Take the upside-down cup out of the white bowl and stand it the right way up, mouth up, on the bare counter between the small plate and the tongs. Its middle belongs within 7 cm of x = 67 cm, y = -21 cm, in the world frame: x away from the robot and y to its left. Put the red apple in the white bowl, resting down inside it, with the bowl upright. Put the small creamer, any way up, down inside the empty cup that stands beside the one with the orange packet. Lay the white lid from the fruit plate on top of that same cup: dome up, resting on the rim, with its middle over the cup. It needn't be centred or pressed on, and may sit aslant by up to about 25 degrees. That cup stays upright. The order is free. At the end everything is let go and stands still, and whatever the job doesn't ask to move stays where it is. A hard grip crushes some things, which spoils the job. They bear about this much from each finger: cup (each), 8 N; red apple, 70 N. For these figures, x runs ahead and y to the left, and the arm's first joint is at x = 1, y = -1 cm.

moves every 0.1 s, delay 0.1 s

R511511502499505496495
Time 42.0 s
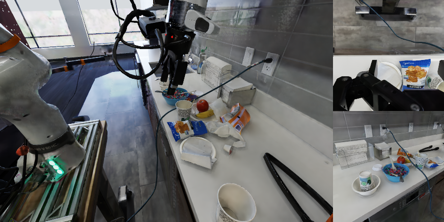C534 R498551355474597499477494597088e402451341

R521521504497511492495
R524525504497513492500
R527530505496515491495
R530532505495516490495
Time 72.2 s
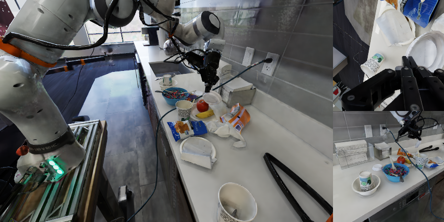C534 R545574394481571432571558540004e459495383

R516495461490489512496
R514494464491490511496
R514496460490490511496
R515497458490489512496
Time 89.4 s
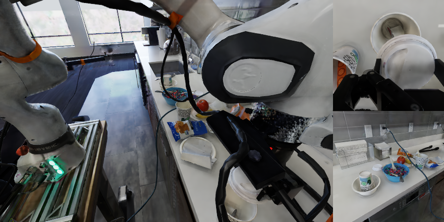C534 R546586298500600500479500598077e442466323

hold
hold
hold
hold
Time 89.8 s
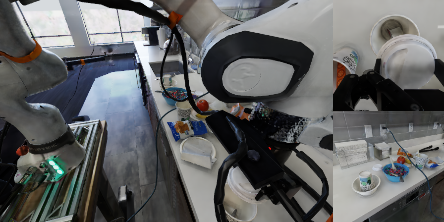C534 R545586298500600500479500598077e442466323

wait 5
R494505494
R488508489
R486510487
R485514487
R488515490
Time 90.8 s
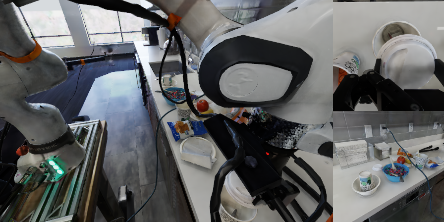C534 R543588296498600501479499598077e442466322

R492515493
R496512496499499497490
R499512497499499497490
R501513497499500496490
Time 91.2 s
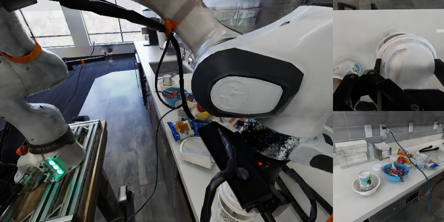C534 R539590294497600501479498598077e441466321

R502514497499500497490
R502516497499500497490
R503516497499500497490
R504514497499500497490
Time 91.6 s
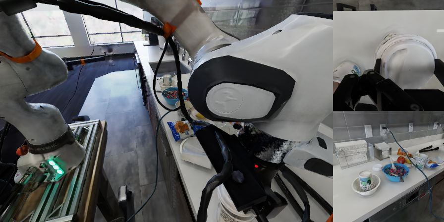C534 R539592294497600501479498598077e442466321

R504512497499499497490
R504509496499499497490
R504508496499499497490
R504508496499499497490
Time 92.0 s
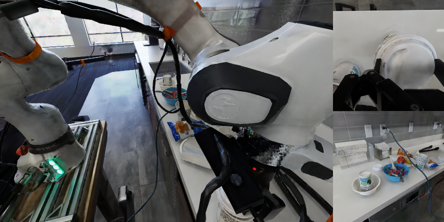C534 R539594294497600501479498598077e442466321

R504508497499500497490
R503507497
R502505498
R501502499
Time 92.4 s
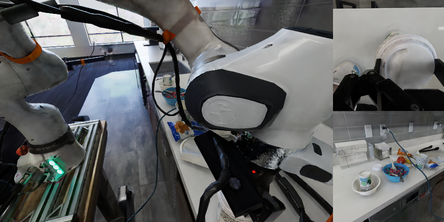C534 R539595294500600501479499598077e442467321

hold
hold
hold
R500500500499499500514
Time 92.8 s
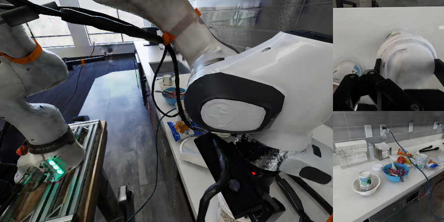C534 R540596294500600501480499598077e443467320

R500500500499499500511
R500500500499500500511
R500499501500500500506
hold
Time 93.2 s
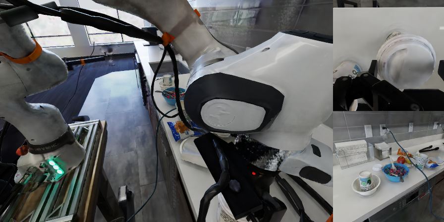C534 R540596293500600500479500598088e443467320

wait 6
R499481501
R499462501
R495454514501499499500
R489453528502498498500
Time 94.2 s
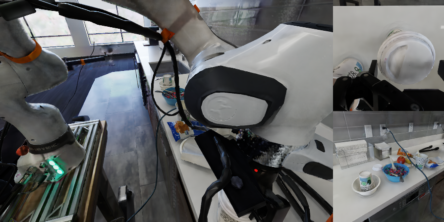C534 R541592293502600499479501598088e441466322

R482466542503497497500
R476480549504496497500
R472491551504496496500
R478496537503497496500
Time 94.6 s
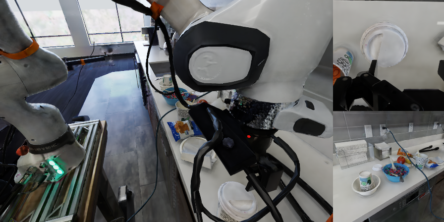C534 R539582304505600501476500597088e434460328

R479497535502497496500
R481497536502497495500
R481496542503496494500
R483496534502497495500
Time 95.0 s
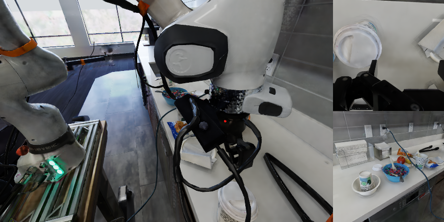C534 R534582315509599504473499596088e428457333

R482495536502497494500
R482495537502497494500
R481495542503496493500
R483495533502497495500
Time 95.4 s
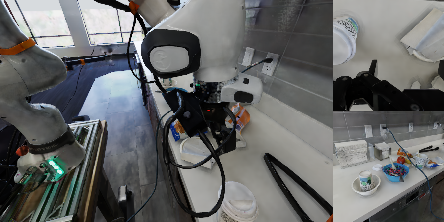C534 R531582327514599507470498595088e423454337

R483495534502497494500
R483495536502497494500
R482495541502496493500
R484495533501497495500
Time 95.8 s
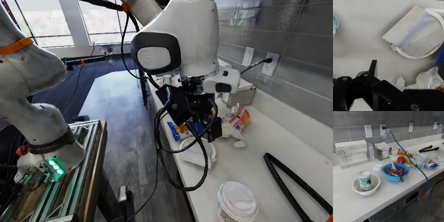C534 R527581338519598510467497594088e418453342

R484495534501497494500
R484495535502497494500
R483495540502497493500
R485496532501497495500
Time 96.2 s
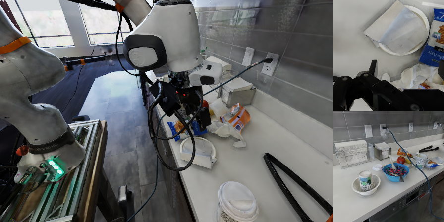C534 R523581350524596512464497593088e413452346

R485496533501497494500
R485495535502497494500
R484496540502496493500
R486496532501497495500
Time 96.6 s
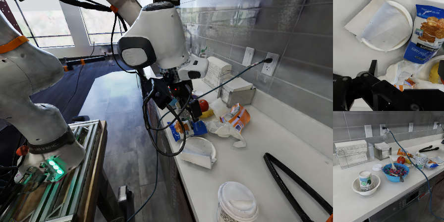C534 R520581361529595515461497592088e409451349

R486496533501497494500
R486496535502497494500
R485496540502496493500
R487497532502497495500
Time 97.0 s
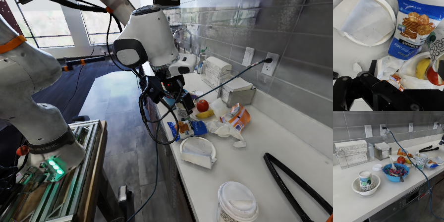C534 R516580372533593518458498591088e406451351

R487497533501497495500
R488497535502496495500
R487497541502496494500
R490497532502497495500
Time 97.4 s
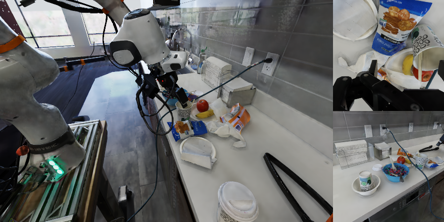C534 R512580384537591521455498589088e404451352

R490499534501496496500
R491500536501496496500
R491501542502495495500
R493503534502497497500
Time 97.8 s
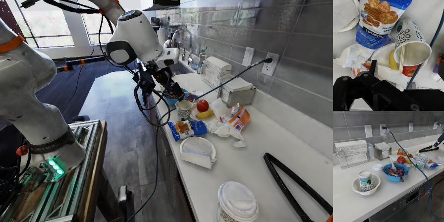C534 R509578394540588524452499587088e403451353

R494504537502496497500
R496504540502496497500
R496504547503495497500
R498504540502496498500
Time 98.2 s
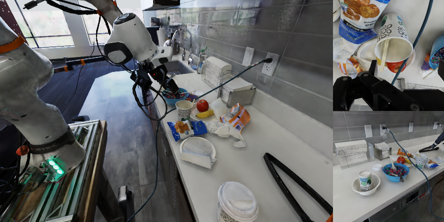C534 R505578405543586526448499585088e404452354

R499504542502496498500
R500505543502496498500
R499505549503495498500
R500505541503497498500
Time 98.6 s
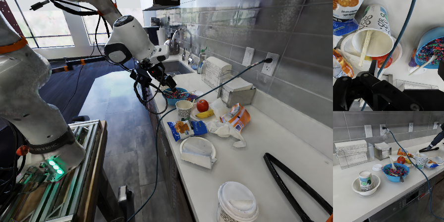C534 R503579416544585530443500582088e408452356

R500505543503497499500
R500505545503497499500
R499505551503496499500
R500505542503497499500
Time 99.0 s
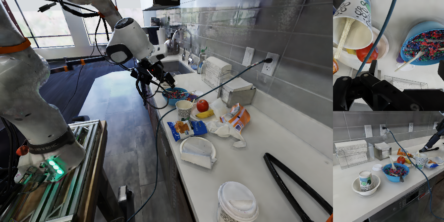C534 R502579428544583534439500579088e413454359

R501506543502497500500
R503507543502496500500
R504506549501495499500
R505506540501496499500
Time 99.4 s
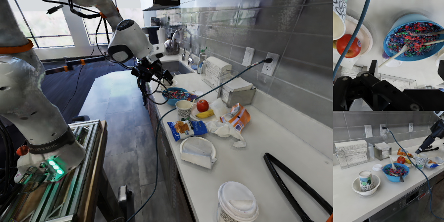C534 R499579440543582538435499576088e417455363

R505507541501496499500
R505507543501495499500
R505507548501495498500
R505507539500496498500
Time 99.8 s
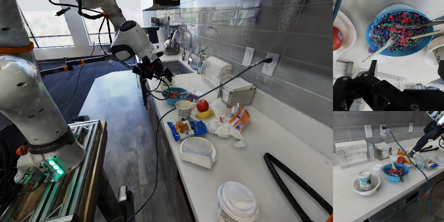C534 R498580452541581541431498572088e420458369

R504508542500496499500
R504508544500495498500
R503507551501494499500
R503507542501494500500
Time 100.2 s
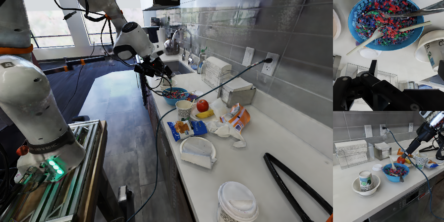C534 R498580463541580544427500569088e420461376

R503508544501494500500
R503509545501494500500
R502509551501493500500
R502508543501494500500
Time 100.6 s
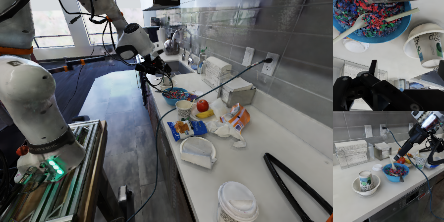C534 R497581474540579547424500564088e420464382

R502509545501494501500
R502509547501494501500
R502509550501494501500
R502508543501495501500
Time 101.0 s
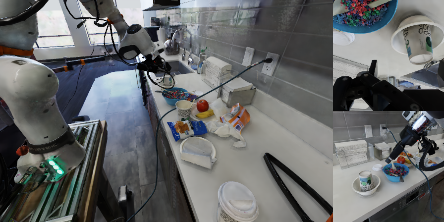C534 R496582486537578550419501559088e420468388

R502509540501496501500
R502509535501497501500
R503508532501497501500
R503508529501497501500
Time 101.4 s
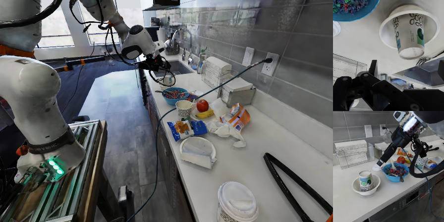C534 R495582496536577553417501556088e419471393

R503507525
R503507522
R502507520500498502500
R501507518
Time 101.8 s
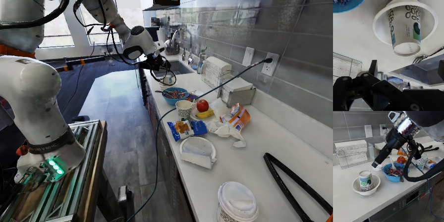C534 R495583501535576554416501554088e419474396

R501507517500498502500
R502506517
R502506514
R502506511
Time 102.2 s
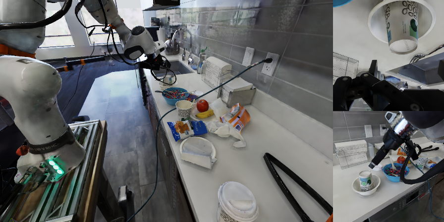C534 R495583505535576555415501552088e419475397

R502506509
R502506507
R502506507
R502506506
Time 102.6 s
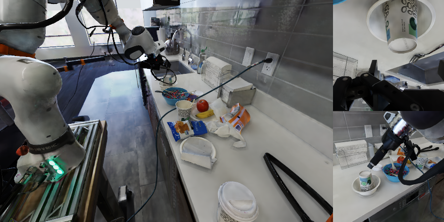C534 R495583506534576555415501552088e419476398

R502505505
R502504504
R501502503
hold
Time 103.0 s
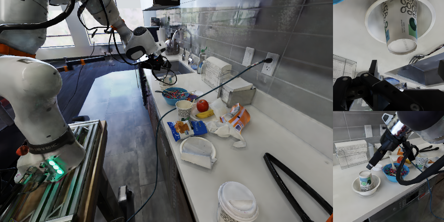C534 R495584507533577555415500552088e419477399

hold
hold
hold
hold
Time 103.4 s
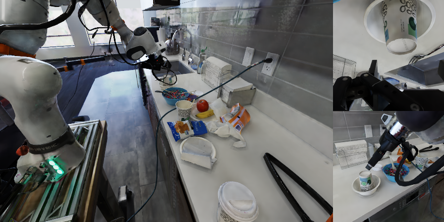C534 R495585508533577555415500552088e419478400

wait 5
R503511505
R507522512
R511532518
R514538524
R516539525
R516537525
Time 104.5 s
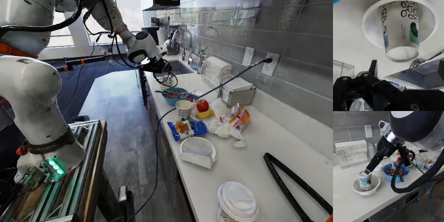C534 R497592510533578554414500552088e421483403

R513526520
R510522516502500499485
R508519512502500499485
R507513509502500499488
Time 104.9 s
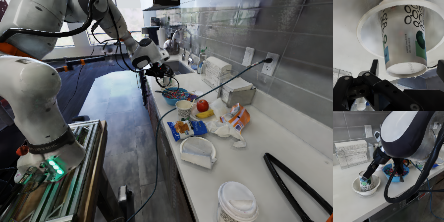C534 R499600514532578553414500551080e424491408

R507512506502500499494
R507512505
R506509504
R506509504502500497500
